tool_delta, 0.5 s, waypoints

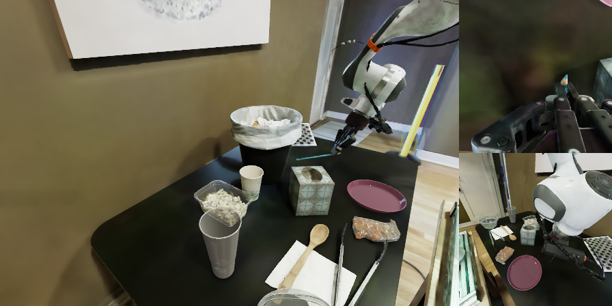R 415 420 798, -45 89 -7, -14 -14 -98, 6. Camera 553, -1 46 89, 100 3 0

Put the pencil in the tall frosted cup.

R417665439490530530494
